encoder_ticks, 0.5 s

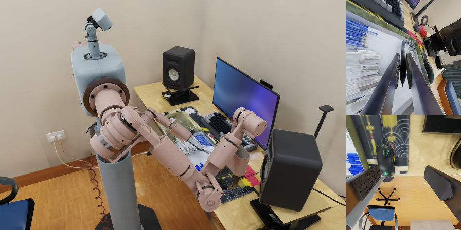R joints -53 65 89 -103 30 139 9, 418 -419 134, -2 -1 -100, 1 -100 1, 82. L joints -86 -110 154 -85 36 44 -78, 440 -129 63, 63 -61 -49, -16 -71 68, 11. Camera -72 -994 953, 31 76 -56, 93 -38 0
1441,2788,3058,875,2393,3626,2145,82,1072,793,3797,1080,2455,2554,1166,11

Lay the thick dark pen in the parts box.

1445,2787,3058,881,2392,3624,2143,82,1072,793,3795,1083,2459,2545,1163,29
